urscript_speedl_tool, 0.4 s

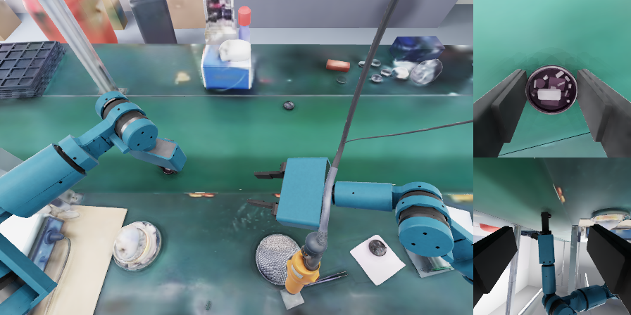R 38 497 209, -83 49 27, -27 9 -96, 61. L -213 592 322, 4 99 13, 95 1 -32, 39. Camera 617, -2 86 51, 100 2 0

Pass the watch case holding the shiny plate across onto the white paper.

speedl(in_tool([0.000, 0.000, 0.000, 0.00, 0.00, 0.00]), a=5) # right
rq_move(37) # right
speedl(in_tool([0.003, 0.115, -0.101, -0.03, 0.05, -0.03]), a=5) # left
rq_move(140) # left
